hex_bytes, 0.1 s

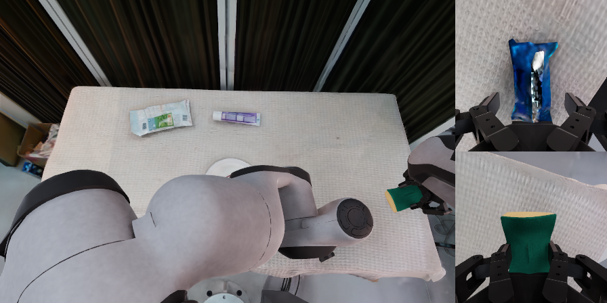R 478 736 165, -8 100 -3, 27 0 -96, 44. L 215 820 70, 0 100 0, 40 0 -91, 85. Camera 846, -1 93 37, 100 1 0

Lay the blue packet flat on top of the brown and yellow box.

800800800800800800F477F97FD7FA800800800003
